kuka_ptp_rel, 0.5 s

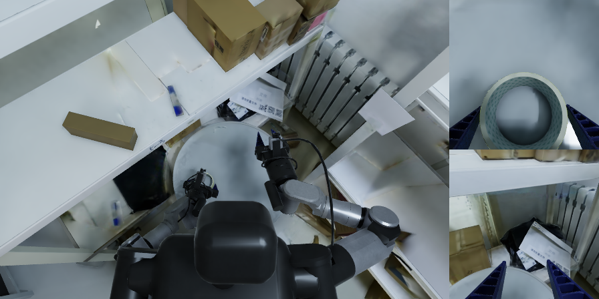R joints -36 -65 55 -133 18 58 -5, 480 -155 410, 94 22 -26, 22 -97 -1, 50. L joints -14 20 -45 -71 -19 28 36, 380 100 29, 66 -20 -73, -30 -96 0, 102. Camera 48 -12 1430, 34 1 -94, 0 -100 -1

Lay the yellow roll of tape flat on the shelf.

R: PTP_REL {A1 10.63, A2 -2.61, A3 -3.90, A4 -1.29, A5 8.59, A6 -3.19, A7 3.05}
R: GRIP(49.8)
L: PTP_REL {A1 -0.70, A2 -1.03, A3 0.41, A4 2.61, A5 -0.76, A6 -1.41, A7 -0.45}
L: GRIP(103.4)
